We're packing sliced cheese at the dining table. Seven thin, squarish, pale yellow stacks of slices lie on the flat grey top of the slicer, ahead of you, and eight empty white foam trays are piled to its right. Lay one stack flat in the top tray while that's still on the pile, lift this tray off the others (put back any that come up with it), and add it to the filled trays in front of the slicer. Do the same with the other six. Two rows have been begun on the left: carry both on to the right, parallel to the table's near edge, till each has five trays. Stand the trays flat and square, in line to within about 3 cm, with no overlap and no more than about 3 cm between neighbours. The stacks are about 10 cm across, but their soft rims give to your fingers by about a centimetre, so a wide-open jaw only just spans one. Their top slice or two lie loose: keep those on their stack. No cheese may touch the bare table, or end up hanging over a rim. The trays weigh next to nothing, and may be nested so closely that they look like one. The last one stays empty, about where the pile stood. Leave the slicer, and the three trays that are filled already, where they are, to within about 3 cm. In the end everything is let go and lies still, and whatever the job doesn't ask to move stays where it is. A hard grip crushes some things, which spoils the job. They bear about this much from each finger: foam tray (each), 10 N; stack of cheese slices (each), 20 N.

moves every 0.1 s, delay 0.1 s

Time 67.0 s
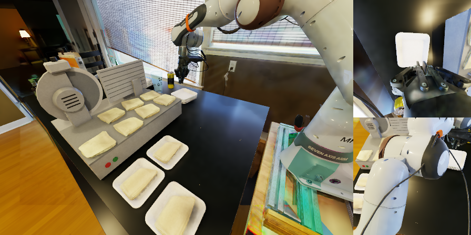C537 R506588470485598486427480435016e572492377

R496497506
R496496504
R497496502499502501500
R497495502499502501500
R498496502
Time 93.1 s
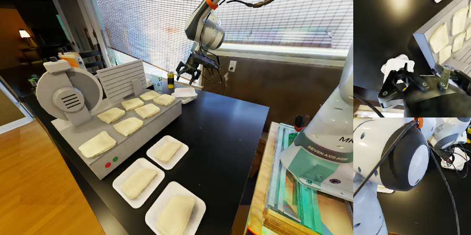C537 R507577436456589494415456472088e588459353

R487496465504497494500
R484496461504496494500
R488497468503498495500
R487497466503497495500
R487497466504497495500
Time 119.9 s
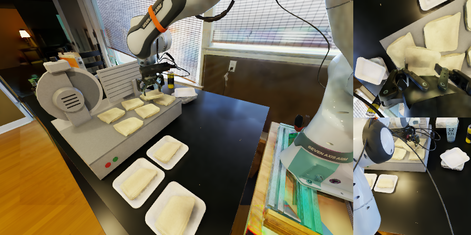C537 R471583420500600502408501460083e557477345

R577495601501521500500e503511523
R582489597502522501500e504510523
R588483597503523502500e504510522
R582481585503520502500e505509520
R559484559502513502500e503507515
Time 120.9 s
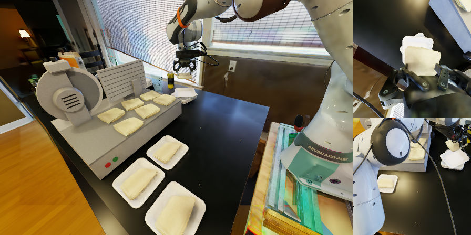C537 R511578467498600507400499494083e560481356

R501497500
R502497500
R502498500
hold
hold
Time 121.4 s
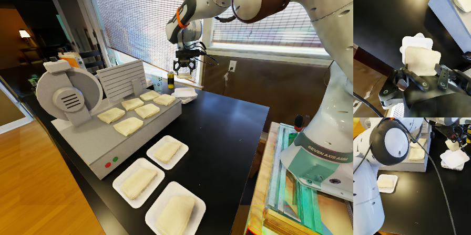C537 R512577467499600506400499495083e559481356

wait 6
R500511500
R500522500
R501537500501500499500
R501547501
R500539503
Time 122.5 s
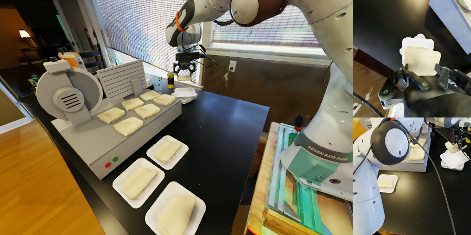C537 R512584466500600505400500496083e558484357

R500540503
R500537503
R500531503502499502500
R501530503502499502500
R501526503502498502500
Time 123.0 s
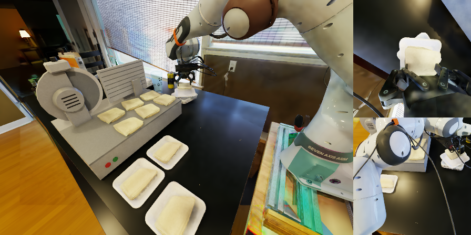C537 R512597466502600506400502496083e554490358

R500523502502498502500
R500517502502498502500
R500515501501498502500
R500513501501498502500
R499512502501498503500
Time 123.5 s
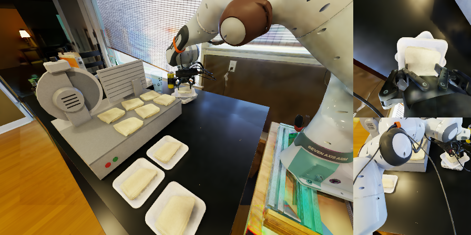C537 R513604466503600507400503497083e553493359

R499512502501498503500
R499512502501498503500
R499512502501498502500
R499510502502498502500
R499507503502498502500
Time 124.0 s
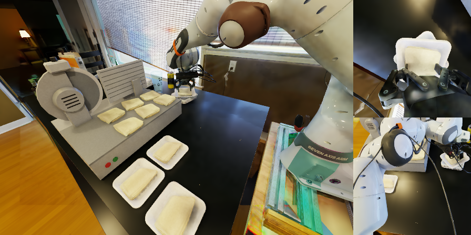C537 R513607466502600507400503497083e553495360

R499504503501498503500
R499503502501498503500
R498502502501498503500
R498502502501498502500
hold
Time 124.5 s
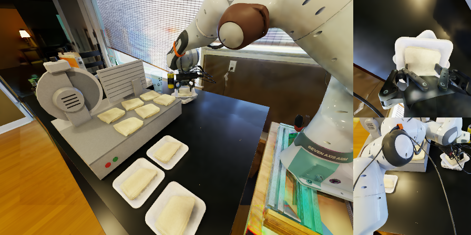C537 R512609467502600508400502496083e553495360

hold
hold
R501498498
R501498498
R501498497
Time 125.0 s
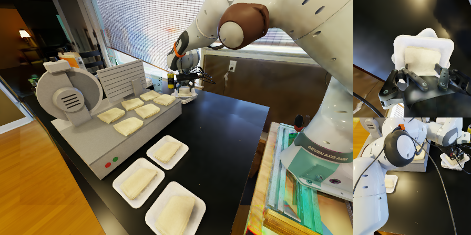C537 R512609467501600508400501495083e553495361

R501497497
R501497498
R501497498
R501498499
hold
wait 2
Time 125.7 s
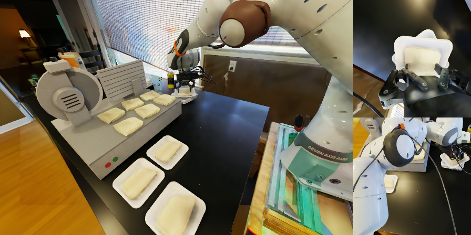C537 R512608466500600508400500495083e553494360

hold
R501500500500500500505
R501500500500500500505
R500490500500500500505
R500480500
R505473499500500504500
R510470497499501508500
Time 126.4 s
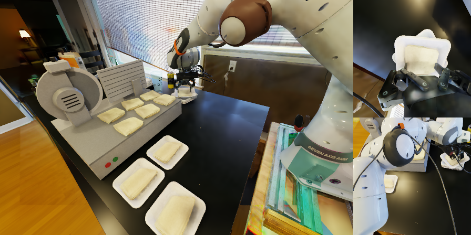C537 R512606467499600508400500494088e554493360

R518477495498501515460
R522485495497501521460
R525493494497501525460
R526496494497501526460
R525495494497501527460
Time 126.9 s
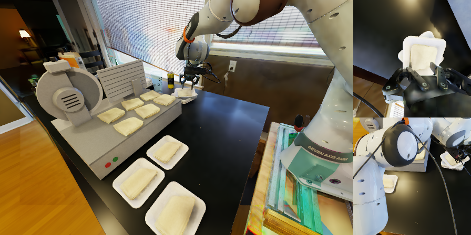C537 R518600467481598507402481494059e562483361

R523494494497501527463
R522492495498502528474
R522492496498502527484
R522492497498502527494
R521492497498501527500
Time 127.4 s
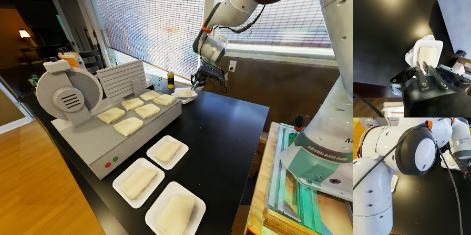C537 R528599465448586504414448496017e577475367

R519492498498501528500
R517493499498502527500
R512494501498502521500
R504498503499502518500
R497501505499502516500
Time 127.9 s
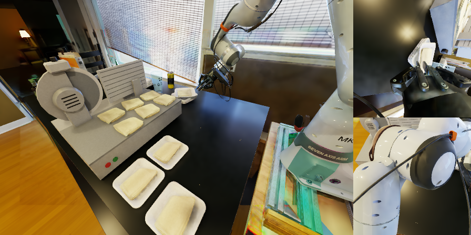C537 R536598462427569502431427497017e587474372

R493505506499502516500
R494509508499502514500
R496512510499502514500
R497513512499502513500
R497511514499502512500
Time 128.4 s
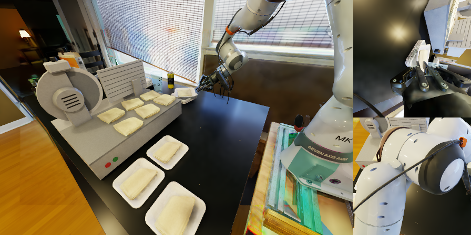C537 R533599460418557501443418498017e590476375

R498509516499502509500
R498506517500502506500
R498504518500502505500
R498502517500502504500
R498502517500503504500
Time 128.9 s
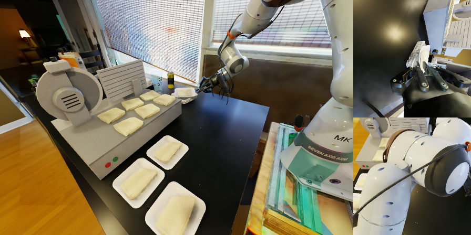C537 R533600460416554500446416498017e591478378

R499503517500503504500
R500504514500502503500
R501505510
R501503506
R500501503
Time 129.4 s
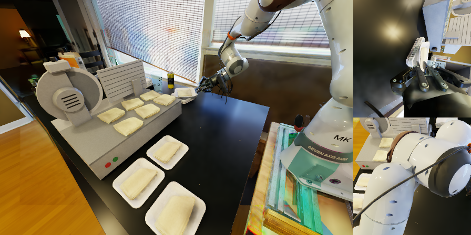C537 R533601464414551502449414500017e591481380

hold
R500497499
R500498498
R501498497
R501498497
R500498497
R500498497
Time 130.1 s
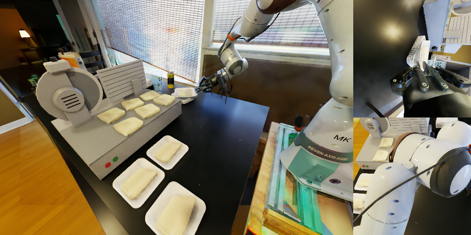C537 R533601464414551502449414500017e590482380

R500498497
R500498497
R501498498
R501498498
R501498498
R501499498
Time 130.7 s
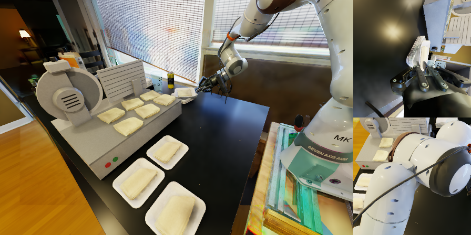C537 R533601464414551502449414499017e590481380

R501500498
hold
hold
hold
hold
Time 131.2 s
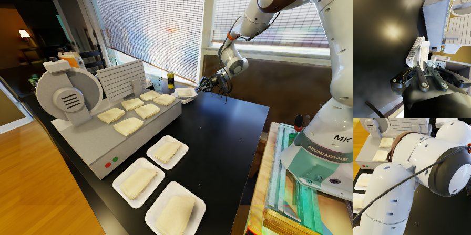C537 R533601464414551502449414500017e590481380

hold
R499503501499500500500
R498506501497500500500
R498506501
R498506501
R498506501
R498506501
R498506501
R498505501
R498503502
R498501503
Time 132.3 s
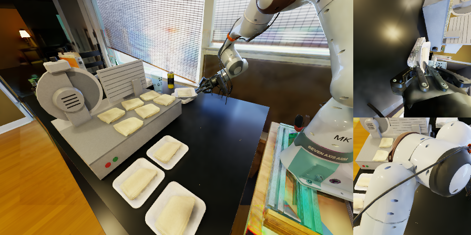C537 R533602463414551501449414502017e590482380

R499500503
hold
hold
hold
hold
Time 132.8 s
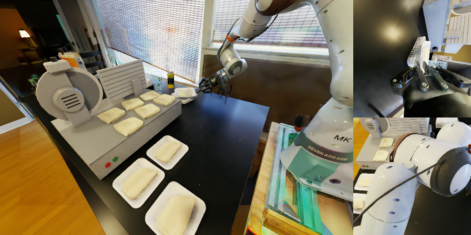C537 R532602464414551501449414502017e590483381

hold
R498501500
R496502500
R492504500
R489505500
R490505501
R491505502
R491505503
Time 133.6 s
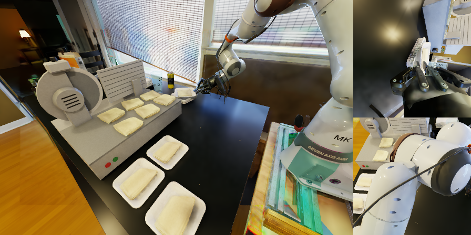C537 R529604463414550499450414502017e589484381

R490505504
R492505504
R491505504
R491506505
R492505505501502498500
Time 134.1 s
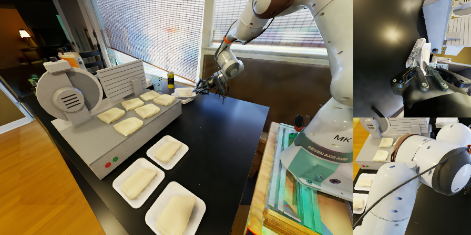C537 R527604462413550498450413502017e588485382

R494504505502503498500
R496504506502503498500
R498503506502503499500
R498503506502503499500
R498503506501503499500
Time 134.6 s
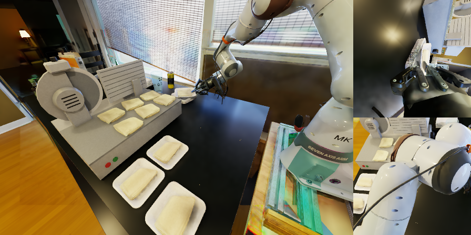C537 R526605463414550498450414501017e588485382

R498503505501503499500
R498502503
hold
hold
hold
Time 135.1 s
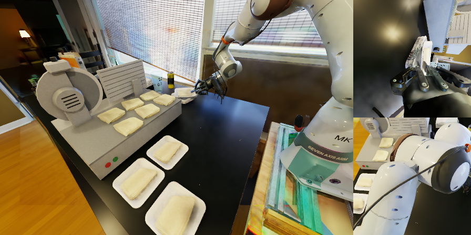C537 R525606464414551500449414502017e587485381

hold
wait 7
R500499499500499500491
R500499499500499500491
R500499499500499502494
R500499498500499503500
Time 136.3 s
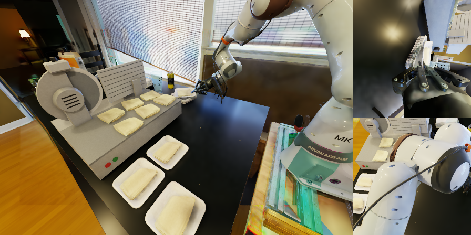C537 R526606464414551501449414502008e587486382

R499499498501499507500
R499499499501500510500
R500499499500500512500
R500499500500500513500
R499498501500499512500
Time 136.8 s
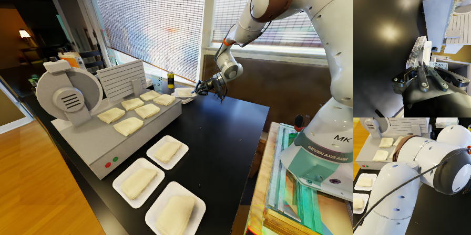C537 R526606463410544501456410502008e588487383

R498498502501499511500
R497489502501500509500
R497480502501500508500
R497472502501500507500
R497465501501500507500
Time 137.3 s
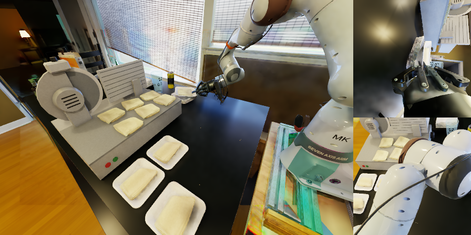C537 R526605464407537501463407502008e591489385

R498469501501500506500
R499474499501500505500
R499481497500500504500
R499486495499500503500
R500488495499500503500
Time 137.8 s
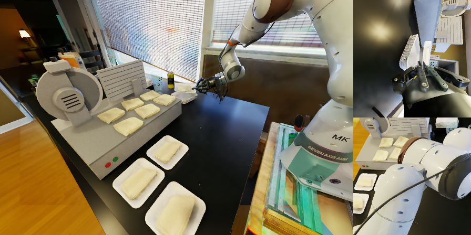C537 R525600465406534501466406500008e592487384

R500488495
R500489495
R501492496
R501495497
R500498498
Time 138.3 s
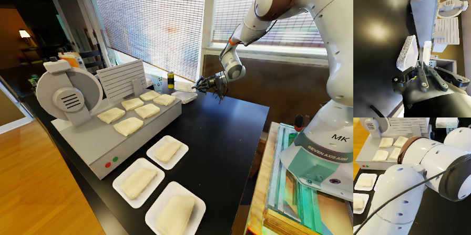C537 R525597464405532501468405501008e593486384

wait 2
R500502500
R500502500
R500502501
R500502501
R500502501
R500502501
R500502501
R500502501
R500502501
R500502501
R500502501
R500502501
R500502501
R506503494500496499500
R512504487500492498500
